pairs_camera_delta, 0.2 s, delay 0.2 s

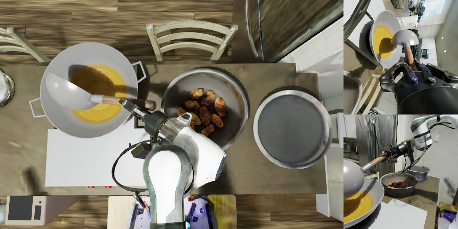R -143 -34 648, -77 -47 44, -33 -30 -90, 31. Camera 1011, -1 -10 -99

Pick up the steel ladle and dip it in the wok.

position x=+12 y=-38 z=+55 rotation rx=+17.0 ry=+3.5 rz=-5.9 grip=-31
